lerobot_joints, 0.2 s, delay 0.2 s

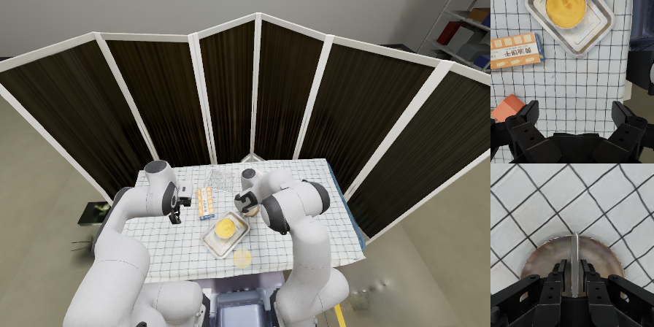R joints 17 27 1 -127 -12 155 21, 530 -83 28, 6 -7 -100, -60 -80 2, 17. L joints 1 -40 0 -153 0 113 45, 333 255 312, -1 -1 -100, -100 -2 1, 85. Camera -95 -13 1155, 64 -3 -77, -4 -100 1
{"right_j1.pos": 17.2, "right_j2.pos": 26.9, "right_j3.pos": 0.7, "right_j4.pos": -127.0, "right_j5.pos": -12.2, "right_j6.pos": 155.4, "right_j7.pos": 21.1, "right_grip.pos": 20, "left_j1.pos": 0.8, "left_j2.pos": -39.9, "left_j3.pos": 0.0, "left_j4.pos": -152.8, "left_j5.pos": -0.3, "left_j6.pos": 112.6, "left_j7.pos": 44.8, "left_grip.pos": 100}

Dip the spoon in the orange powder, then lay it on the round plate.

{"right_j1.pos": 16.8, "right_j2.pos": 24.4, "right_j3.pos": 0.9, "right_j4.pos": -127.6, "right_j5.pos": -11.5, "right_j6.pos": 154.5, "right_j7.pos": 19.8, "right_grip.pos": 38, "left_j1.pos": 0.8, "left_j2.pos": -39.9, "left_j3.pos": 0.0, "left_j4.pos": -152.8, "left_j5.pos": -0.3, "left_j6.pos": 112.6, "left_j7.pos": 44.8, "left_grip.pos": 100}
